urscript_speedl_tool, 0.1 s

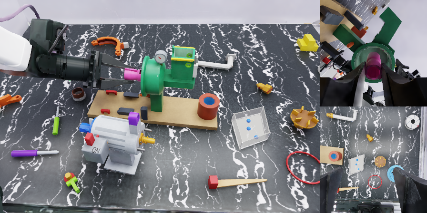R 291 147 376, 2 67 74, 100 0 -3, 91. L -87 374 442, 88 39 26, 12 -72 69, 28. Camera 483, -1 74 67, 100 2 0

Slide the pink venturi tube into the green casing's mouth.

speedl(in_tool([0.000, 0.000, 0.000, 0.00, 0.00, 0.00]), a=5) # right
rq_move(0) # right
speedl(in_tool([0.000, 0.000, 0.000, 0.00, 0.00, 0.00]), a=5) # left
rq_move(255) # left
